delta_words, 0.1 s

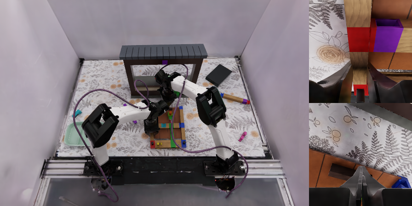R 58 919 543, -9 98 18, 92 1 39, 0. L -36 926 360, -1 100 8, 100 1 4, 20. Camera 949, -2 86 51, 100 2 0

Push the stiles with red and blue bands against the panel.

R up 2 away 2 tipaway 1 L left 5 down 8 near 1 tipleft 2 close 20
